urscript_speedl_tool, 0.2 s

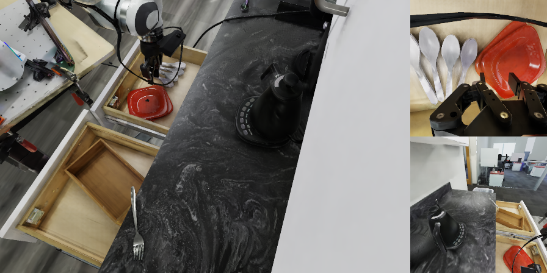R -206 796 646, -10 96 -26, -30 -28 -91, 46. Camera 714, -1 90 45, 100 1 0

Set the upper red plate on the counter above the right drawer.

speedl(in_tool([0.005, -0.014, 0.028, -0.01, 0.00, 0.02]), a=5)
rq_move(123)
